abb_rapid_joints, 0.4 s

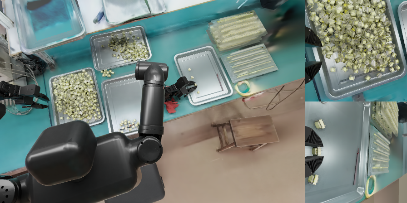R joints 78 -159 -2 -107 101 -71 21, 299 -605 19, 14 -89 -43, -99 -15 0, 17. L joints -93 69 -90 -120 16 32 -79, 400 232 154, -7 -25 -97, -96 28 0, 26. Camera -22 -232 1062, 27 -9 -96, -30 -95 0
T_ROB_R: MoveAbsJ [78.1,-158.8,-2.4,-106.9,100.7,-71.1,20.9], vmax, fine, tool0;
T_ROB_R: g_MoveTo 16.7;
T_ROB_L: MoveAbsJ [-93.2,69.2,-90.3,-120.0,16.2,32.5,-78.8], vmax, fine, tool0;
T_ROB_L: g_MoveTo 25.7;

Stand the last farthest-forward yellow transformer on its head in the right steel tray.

T_ROB_R: MoveAbsJ [78.5,-158.8,-2.2,-106.6,100.9,-70.9,20.8], vmax, fine, tool0;
T_ROB_R: g_MoveTo 0.0;
T_ROB_L: g_MoveTo 27.4;
